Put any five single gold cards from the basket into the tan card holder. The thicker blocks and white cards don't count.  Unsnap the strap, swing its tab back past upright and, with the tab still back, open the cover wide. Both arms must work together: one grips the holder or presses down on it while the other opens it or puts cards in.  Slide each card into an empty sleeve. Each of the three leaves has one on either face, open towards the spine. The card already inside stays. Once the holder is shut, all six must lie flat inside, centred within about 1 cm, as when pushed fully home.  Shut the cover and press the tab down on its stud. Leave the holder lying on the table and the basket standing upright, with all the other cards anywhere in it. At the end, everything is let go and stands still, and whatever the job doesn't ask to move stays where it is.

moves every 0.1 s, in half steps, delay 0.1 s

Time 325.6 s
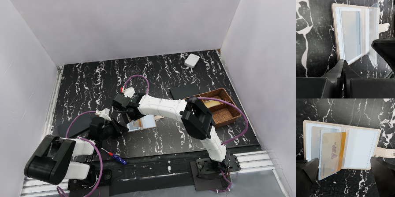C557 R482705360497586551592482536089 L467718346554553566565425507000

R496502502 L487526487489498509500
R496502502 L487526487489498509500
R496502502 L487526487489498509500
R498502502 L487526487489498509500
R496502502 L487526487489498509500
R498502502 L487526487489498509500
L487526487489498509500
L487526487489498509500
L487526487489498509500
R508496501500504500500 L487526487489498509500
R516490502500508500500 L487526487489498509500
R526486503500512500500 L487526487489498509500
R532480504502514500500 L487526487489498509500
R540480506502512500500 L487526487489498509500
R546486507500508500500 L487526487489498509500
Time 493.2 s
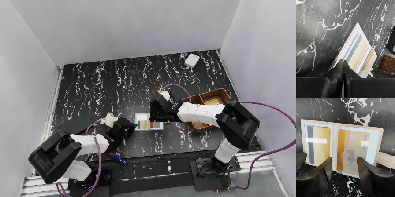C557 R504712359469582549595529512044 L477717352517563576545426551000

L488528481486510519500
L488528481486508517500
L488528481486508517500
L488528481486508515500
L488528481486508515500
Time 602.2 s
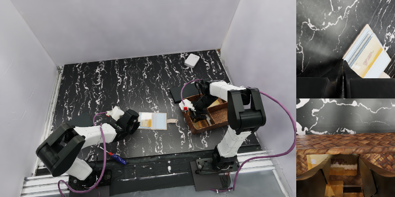C557 R555718362450585481470503595049 L480719354510575565561444556000

R489512529508498499500 L486520484491502507500
R491512527508498499500 L486520484491502507500
R491512527508498499500 L486520484491502507500
R491512527508496499500 L486520484491502507500
R491512527508496499500 L486520484491502507500
R491512527508498499500 L486520484491502507500
R491512527508498499500 L486520484491502507500
R491512527508498499500 L486520484491502507500
R491512527508496499500 L486520484491502507500
R491512527508496499500 L486520484491502507500
R491512527508496499500 L486520484491502507500
R491512527508498499500 L486520484491502507500
R491512527508496499500 L486520484491502507500
R491512527508496499500 L486520484491502507500
R491510527508498499486 L486520484491502507500
R491508527508498499486 L486520484491502507500
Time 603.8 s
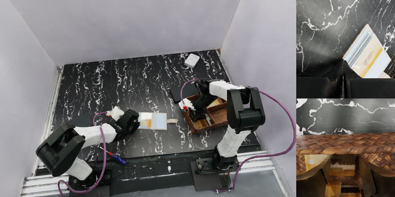C557 R555718362450585482470503595048 L480719354510575565561444556000

R491506525506498499490 L486520484491502507500
R494504521 L486520484491502507500
R494504521 L486520484491502507500
R494504519 L486520484491502507500
R494504519 L486520484491502507500
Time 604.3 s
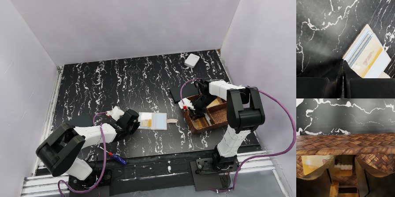C557 R555718363450585483470502595036 L480719354510575565561444556000

R494506519 L486520484491502507500
R494504519 L486520484491502507500
R494504519 L486520484491502507500
R494506519 L486520484491502507500
R494506519 L486520484491500507500
R494504519 L486520484491500507500
R494506519 L486520484491500507500
R494504521 L486520484491500507500
R494506519 L486520484491502507500
R494504519 L486520484491502507500
R494498513504498498492 L486520484491502507500
R497490506504496498492 L486520484491502507500
R501484494504498498493 L486520484491502507500
R504480484 L486520484491502507500
R507480471506498499500 L486520484491500507500
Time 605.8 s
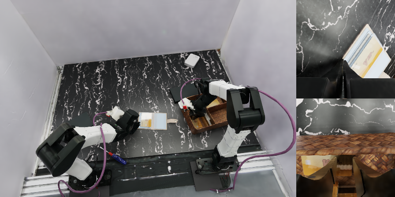C557 R555718363450585483470502595028 L480719354510575565561444556000

R510480463506498499500 L486520484491500507500
R509484471504498498500 L486520484491500507500
R510486479504498498500 L486520484491502507500
R510490483 L486520484491502507500
R510492479 L486520484491500507500
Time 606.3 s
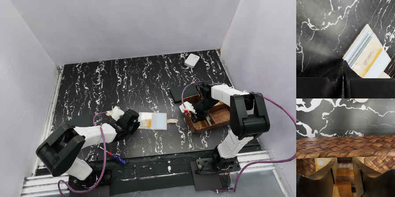C557 R556717357450585483470501595028 L480719354510575565561444556000

R507496487 L486520484491500507500
R506500497506498499500 L486520484491502507500
R506502503506498499500 L486520484491500507500
R505504509506498499500 L486520484491500507500
R505508511506498499500 L486520484491502507500
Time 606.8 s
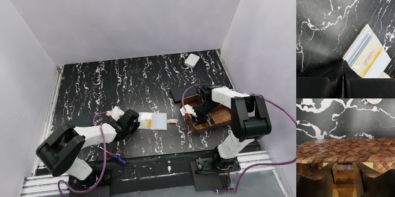C557 R556718354450585482469502595028 L480719354510575565561444556000

R505508509 L486520484491500507500
R505508509 L486520484491500507500
R505508507 L486520484491502507500
R505508507 L486520484491500507500
R505508507 L486520484491500507500
R505508507 L486520484491500507500
R505506507 L486520484491500507500
R505508507 L486520484491500507500
R505508507 L486520484491500507500
R505508507 L486520484491500507500
R505506507 L486520484491500507500
R505506507 L486520484491500507500
R505508507 L486520484491500507500
R505508507 L486520484491500507500
R502506514 L486520484491500507500
R500506520 L486520484491500507500
R499506526 L486520484491500507500
R496506534 L486520484491500507500
R496506540 L486520484491500507500
R493506546 L486520484491500507500
R493506549508500499500 L486520484491500507500
R492506551510498499500 L486520484491502507500
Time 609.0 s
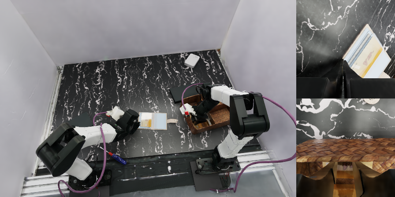C557 R556718355450584480469505595027 L480719354510575565561444556000

R493506549512498499500 L486520484491500507500
R492506551512498497500 L486520484491500507500
R492506553514498498500 L486520484491500507500
R492506551514498498500 L486520484491500507500
R495508546512498497500 L486520484491500507500
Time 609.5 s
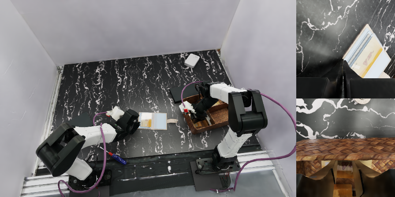C557 R555718358449584480470505595027 L480719354510575565561444556000

R495508542512496497500 L486520484491500507500
R496508540512496497500 L486520484491500507500
R496508538512496497500 L486520484491500507500
R496508536512496497500 L486520484491500507500
R496508536512496497500 L486520484491500507500
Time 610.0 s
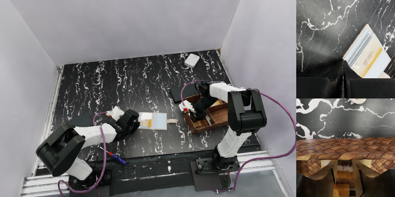C557 R555718358449584480470505595027 L480719354510575565561444556000

R496508536512496497500 L486520484491500507500
R496508536512496497500 L486520484491500507500
R496508536512496497500 L486520484491500507500
R496508536512496497500 L486520484491500507500
R496508536512496497500 L486520484491500507500
R496508536512496497500 L486520484491500507500
R496508536512496497500 L486520484491500507500
R496508536512496497500 L486520484491500507500
R496508536512496497500 L486520484491500507500
R498504534512500499500 L486520484491500507500
R498498532512504501500 L486520484491500507500
R499492528512506503500 L486520484491500507500
R501486524510508505500 L486520484491500507500
R502476516512506503500 L486520484491500507500
R505464509510506503500 L486520484491500507500
R506466505510504503540 L486520484491500507500
R504472498506504503540 L486520484491500507500
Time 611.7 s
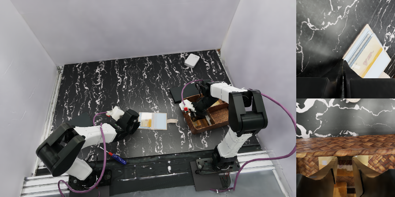C557 R555716360448584485472500596037 L480719354510575565561444556000

R503480494502502502540 L486520484491500507500
R501486492498502502525 L486520484491500507500
R501486494500502502521 L486520484491500507500
R500486496500502502510 L486520484491500507500
R500486496 L484520484491500507500
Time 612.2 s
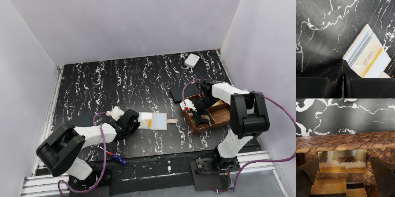C557 R556716360448584486473500596090 L480719354510575565561444556000

R498486496 L486520484493500507500
R498490498 L484520484491500507500
R498494500 L486520484491500507500
L486520484491500507500
R498498502 L486520484491500507500
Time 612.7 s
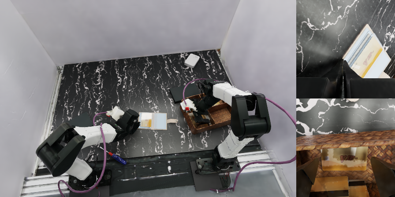C557 R556714359448584486473500596090 L480719354510575565561444556000

R496498504 L486520484491500507500
R496498504 L484520484491500507500
R496498504 L486520484491500507500
R498498504 L484520484491500507500
R498500504 L484520484491500507500
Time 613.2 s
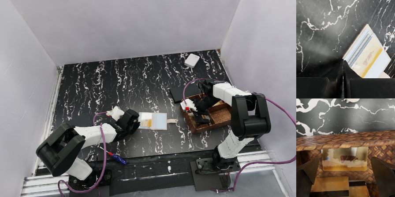C557 R556714359447584486473500596090 L480719354510575565561444556000

R498500504 L484520484491500507500
L486520484493500507500
L484520484491500507500
R496506504 L486520484491500507500
R494510501 L484520484493500507500
R492514501502502500500 L484520484491500507500
R492518501 L484520484491500507500
R488524497502504500500 L486520484491500507500
R487526493 L484520484493500507500
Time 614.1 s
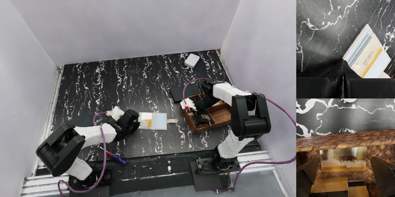C557 R555715360447584487476499597090 L480719354510575565561444556000

R489522491 L484520484493500507500
R492514495 L484520484491500507500
R494510495 L484520484491500507500
R495510493 L484520484493500507500
R495510491 L486520484493500507500
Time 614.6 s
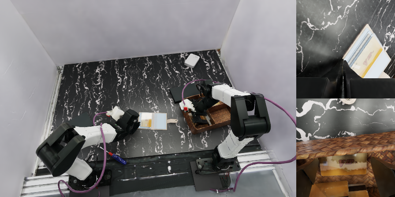C557 R554716360447584488477499597090 L480719354510575565561444556000

R497508492 L484520484491500507500
R498506496 L484520484491500507500
L484520484491500507500
L484520484493500507500
L484520484493500507500
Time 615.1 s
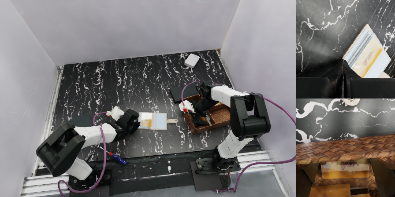C557 R554717359447584488477499597090 L480719354510575565561444556000

L484520484493500507500
L484520484491500507500
L484520484491500507500
R498504498 L484520484493500507500
R498510498 L484520484493500507500
R498516500 L484520484493500507500
R498518502 L484520484491500507500
R500514504 L484520484491500507500
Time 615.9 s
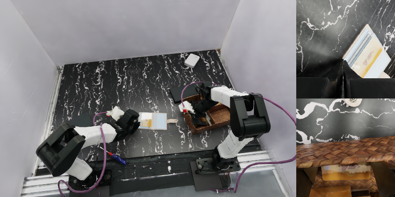C557 R554718358447584488476499597090 L480719354510575565561444556000

R500512502 L484520484493500507500
R500512502 L484520484493500507500
R500512502 L484520484491500507500
R500512502 L484520484491500507500
R500512502 L484520484493500507500
R500512502 L484520484493500507500
R500512502 L484520484491500507500
R500512502 L484520484491500507500
R500512502 L484520484493500507500
R500512502 L484520484493500507500
R500512502 L484520484493500507500
R500512500 L484520484491500507500
R500512502500500500491 L484520484491500507500
R500512502500500500491 L484520484493500507500
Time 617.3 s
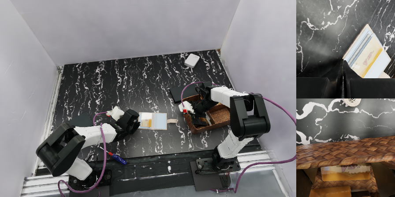C557 R554719358447584488477499597088 L480719354510575565561444556000

R500512502500498500492 L484520484493500507500
R500510502 L484520484493500507500
R502510502 L484520484493500507500
R502510502 L484520484491500507500
R502510502500498500506 L484520484493500507500
R502510502 L484520484493500507500
R502510502 L484520484491500507500
R502510502 L484520484491500507500
R502510502 L484520484493500507500
R500510502 L484520484493500507500
R502510502 L484520484491500507500
R502510502 L484520484493500507500
R502510502 L484520484493500507500
R502510502 L484520484491500507500
R502510502 L484520484493500507500
R502510502 L484520484493500507500
R502510502 L484520484493500507500
R502500502 L484520484491500507500
R504488502 L484520484491500507500
R504474500 L484520484493500507500
R506460501 L484520484493500507500
R506436503 L484520484493500507500
R505414507 L484520484491500507500
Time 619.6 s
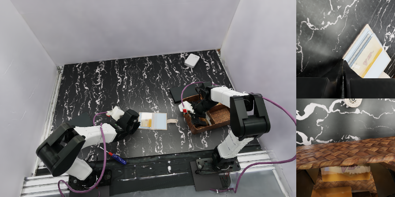C557 R554718358447584487477500597085 L480719354510575565561444556000

R507388507 L484520484491500507500
R508372503 L484520484493500507500
R509366495 L484520484493500507500
R509366487 L484520484491500507500
R485396492496504498500 L484520484491500507500
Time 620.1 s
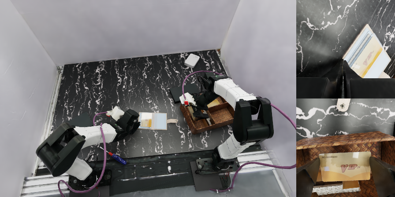C557 R553702362446584490475496597085 L480719354510575565561444556000

R458426501494510495500 L484520484493500507500
R436450511495514493500 L484520484493500507500
R420468515497516494500 L484520484491500507500
R419480523499522494500 L484520484493500507500
R420490529501524494500 L484520484493500507500
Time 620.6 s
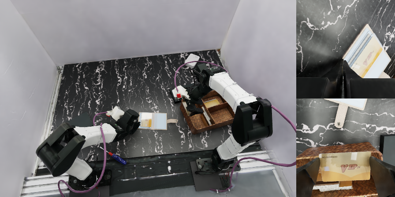C557 R540692362447584487477500597085 L480719354510575565561444556000

R450486533505522494500 L484520484493500507500
R448488534508522497500 L484520484493500507500
R444492534508524499500 L484520484493500507500
R424498530510522499500 L484520484493500507500
R441496526508518499500 L484520484493500507500
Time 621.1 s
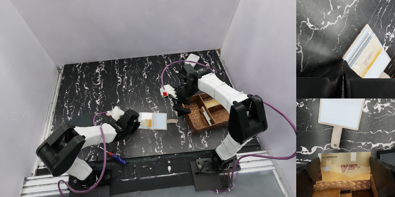C557 R527694363446583490484502599085 L480719354510575565561444556000

R443502524508520501500 L484520484493500507500
R441504522508522501500 L484520484493500507500
R426512516508520503500 L484520484491500507500
R444512512506516501500 L484520484493500507500
R447520510506518503500 L484520484493500507500
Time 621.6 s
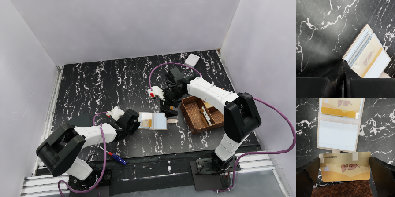C557 R514697362444582492489502599085 L480719354510575565561444556000

R447520510506520505500 L484520484493500507500
R435522505505520507500 L484520484493500507500
R443516508506516505500 L484520484493500507500
R452512513508518505500 L484520484493500507500
R460506518508518505500 L484520484493500507500
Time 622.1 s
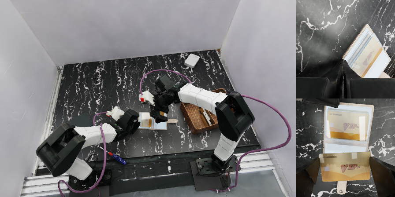C557 R503703359441581492494505600085 L480719354510575565561444556000

R464506514508516505500 L484520484493500507500
R466506512508512505500 L484520484493500507500
R472504515508512505500 L484520484493500507500
R478500518508512503500 L484520484493500507500
R480498518510512503500 L484520484493500507500
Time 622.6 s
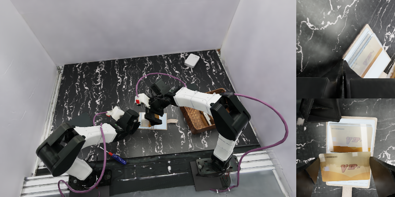C557 R497706356438579494498506600085 L480719354510575565561444556000

R482498518510510501500 L484520484493500507500
R484500516510510501500 L484520484493500507500
R484498518508510501500 L484520484493500507500
R488496521508510501500 L484520484491500507500
R492494521510508501500 L484520484493500507500
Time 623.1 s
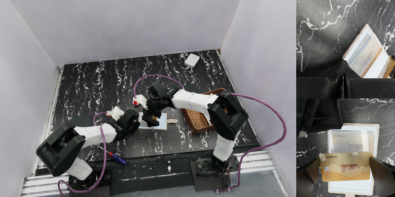C557 R494708355438578494499507600085 L480719354510575565561444556000

R495492524510508501500 L484520484493500507500
R497490524510508501500 L484520484493500507500
R500490522510508499500 L484520484493500507500
R500490522510506499500 L484520484493500507500
R500490520508506499500 L484520484493500507500
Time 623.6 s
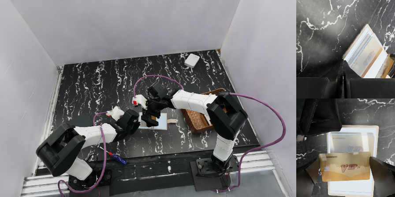C557 R494708356437578496501506600085 L480719354510575565561444556000

R498490516508504501500 L484520484493500507500
R497488512506502501500 L484520484493500507500
R497488508 L484520484493500507500
R497488506 L484520484493500507500
R496488504 L484520484493500507500
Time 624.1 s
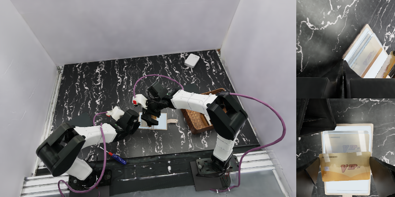C557 R494709358439579500503503600085 L480719354510575565561444556000

R496488502 L484520484493500507500
R496488502 L484520484493500507500
R496488502 L484520484493500507500
R496490502 L484520484493500507500
R498492500 L484520484493500507500
R500494498 L484520484493500507500
R500496498 L484520484493500507500
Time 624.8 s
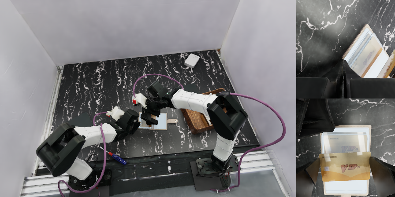C557 R493707358438578500503502600085 L480719354510575565561444556000

R500496498 L484520484493500507500
L484520484493500507500
L484520484493500507500
L484520484493500507500
L484520484493500507500
L484520484493500507500
R498510498500502504500 L484520484493500507500
R496516498501502508500 L484520484493500507500
R494520497503504512500 L484520484493500507500
R496528496502504514500 L484520484493500507500
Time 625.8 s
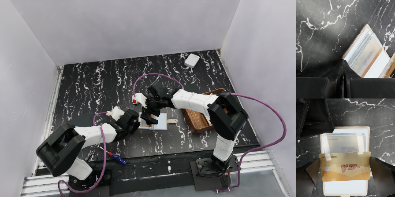C557 R493707359437577501503501600085 L480719354510575565561444556000

R494530495500506514500 L484520484493500507500
R490528497500506516500 L484520484493500507500
R490522499500504514500 L484520484493500507500
R492516497501502512500 L484520484493500507500
R494510497499502508500 L484520484493500507500
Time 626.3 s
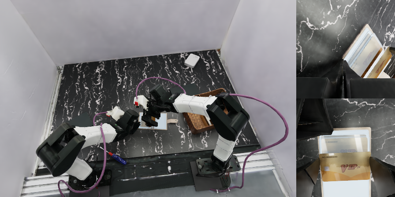C557 R493711359433574504506499600085 L480719354510575565561444556000

R496510496497502506500 L484520484493500507500
R501512494496502504500 L484520484493500507500
R501514492 L484520484491500507500
R503512492 L484520484491500507500
R503510494 L484520484493500507500
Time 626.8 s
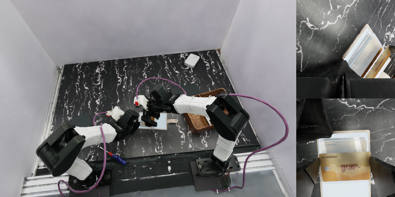C557 R492711358431572505506499600085 L480719354510575565561444556000

R500506498 L484520484493500507500
L484520484493500507500
L484520484493500507500
R502504500 L482520484493500507500
R502504500 L484520484493500507500
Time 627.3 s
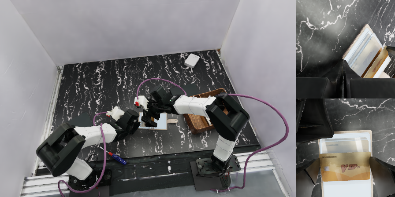C557 R492711358430571505507500600085 L480719354510575565560444556000

R502504500 L484520484493500507500
R502504500 L484520484493500507500
R502504500 L484520484493500507500
R502504500 L484520484493500507500
R502504500 L484520484493500507500
R504508500 L482520484493500507500
R506512501 L484520484493500507500
R508516501 L484520484493500507500
R508518501 L482520484493500507500
R506520501 L482520484493500507500
R506520503 L484520484493500507500
R504518502 L484520484493500507500
R504516504 L484520484493500507500
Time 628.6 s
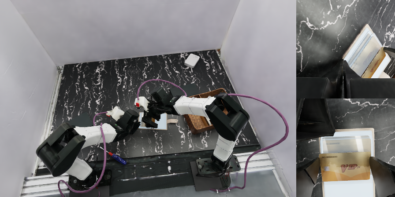C557 R492713357430572504507501600085 L480719354510575565560444556000

R502512504 L484520484493500507500
R502510504 L484520484493500507500
R502510504 L484520484493500507500
R502510504 L484520484493500507500
R504510504 L484520484493500507500
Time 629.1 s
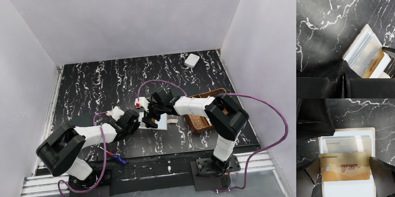C557 R493714358430571504507501600085 L480719354510575565560444556000

R502506502 L484520484493500507500
L484520484493500507500
L484520484493500507500
L484520484493500507500
L484520484493500507500
L484520484493500507500
R502502500500500502500 L484520484493500507500
R504502502500500504500 L484520484493500507500
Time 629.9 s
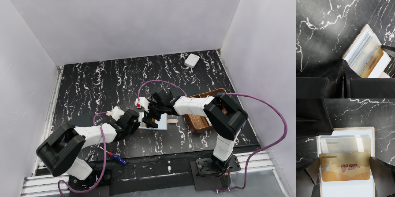C557 R493715358430571504506500600085 L481719354510575565560444556000

R506502503501500506500 L484520484493500507500
R508502503499500508500 L484520484493500507500
R508502503 L484520484493500507500
R508502501 L484520484493500507500
R508502499 L484520484493500507500
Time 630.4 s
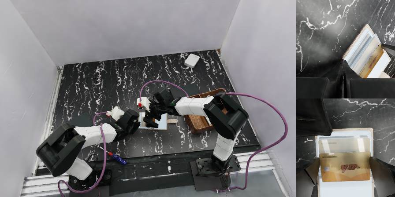C557 R493715359427568504505500600085 L481719354510575565560444556000

R506502499 L484520484493500507500
R508502499 L484520484493500507500
R506502499 L484520484493500507500
R506502499 L484520484493500507500
R506502499 L484520484493500507500
R506502499 L484520484493500507500
R506502499 L484520484493500507500
R506502499 L484520484493500507500
R506502499 L484520484493500507500
R506502499 L484520484493500507500
R508502497 L484520484493500507500
R508502497 L484520484493500507500
R510502497 L484520484493500507500
R508502497 L484520484493500507500
R510502497 L484520484493500507500
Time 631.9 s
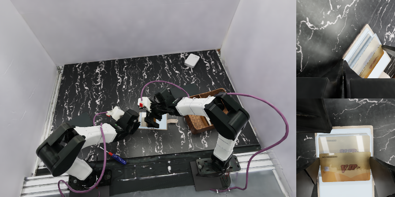C557 R494715359427568504506500600085 L481719354510575565560443556000

R510502497 L484520484493500507500
R510500497 L484520484493500507500
R510500497 L484520484493500507500
R512502497 L484520484493500507500
R512502497 L484520484493500507500
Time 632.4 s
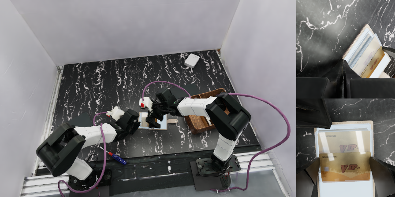C557 R496715358427568504506500600085 L481719354510575565560443556000

R508500497 L484520484493500507500
R504500496 L482520484493500507500
L484520484493500507500
L484520484493500507500
L484520484493500507500
L484520484493500507500
L484520484493500507500
L482520484493500507500
L484520484493500507500
L484520484493500507500
L484520484493500507500
L482520484493500507500
L484520484493500507500
R504500498500500502500 L484520484493500507500
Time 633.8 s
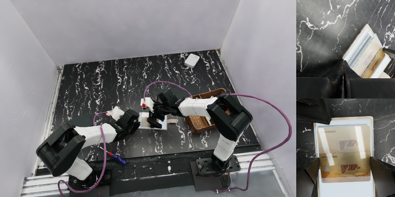C557 R498716358427569504506500600085 L481719354510575565560443556000

R510500499499500506500 L484520484493500507500
R514500500501500508500 L484520484493500507500
R514500502501500510500 L484520484493500507500
R512500503501500510500 L482520484493500507500
R510500503501500512500 L484520484493500507500
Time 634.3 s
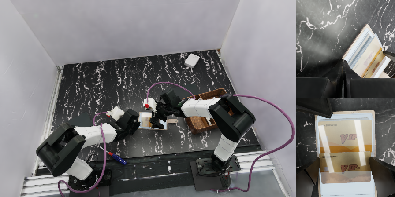C557 R500716358426567504506501600085 L481719354510575565560443556000

R510502503501500512500 L482520484493500507500
R510500503503500512500 L482520484493500507500
R504498502503500510500 L484520484493500507500
R502498504501500506500 L484520484493500507500
R498500504 L482520484493500509500
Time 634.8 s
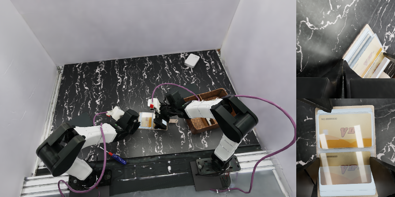C557 R503716357422562504506501600085 L481719354510575565560443556000

R498500504 L482520484493500507500
R496500504 L484520484493500507500
R496500504 L484520484493500507500
R496500504 L484520484493500507500
R496500504 L484520484493500507500
R498500504 L484520484493500507500
R498500504 L484520484493500507500
R496500504 L484520484493500507500
R496500504 L484520484493500507500
R496500504 L484520484493500507500
R499500506 L484520484493500507500
R501500506 L484520484493500507500
R505500507502500502500 L484520484493500507500
R507500507 L484520484493500507500
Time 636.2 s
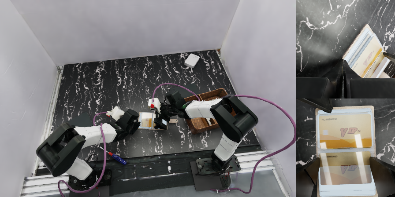C557 R503716358421561504506501600085 L481719354510575565560443556000

R511500507502502502500 L484520484493500507500
R513502507 L484520484493500507500
R513502507 L482520484493500507500
R513502507 L482520484493500507500
R513504507 L482520484493500509500
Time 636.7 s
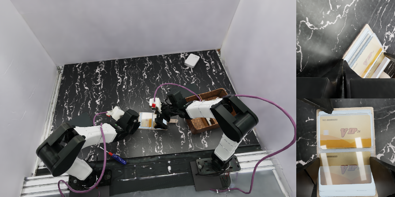C557 R503716358419559503505502600085 L481719354510575565560443556000

R511504507 L482520484493500509500
R511504507 L482520484493500509500
R511504507 L482520484493500509500
R511504507 L482520484493500509500
R511504505 L482520484493500509500
R510504505 L483520486493500507500
R510504505 L483518486493500507500
R510504505 L485518486493500507500
